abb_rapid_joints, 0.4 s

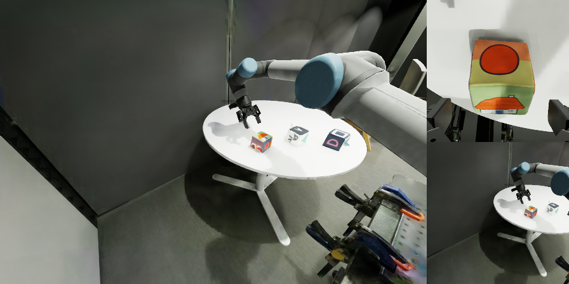R joints -194 -18 22 -57 -99 -11, 726 -88 119, -62 0 -78, -1 -100 0, 85. Camera 289 487 489, 68 -47 -56, -59 -80 -4
MoveAbsJ [-194.5,-17.9,22.0,-56.7,-98.7,-11.1], vmax, fine, tool0;
g_MoveTo 84.8;

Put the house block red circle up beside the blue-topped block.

MoveAbsJ [-194.9,-21.1,31.2,-62.7,-98.9,-11.4], vmax, fine, tool0;
g_MoveTo 85.0;
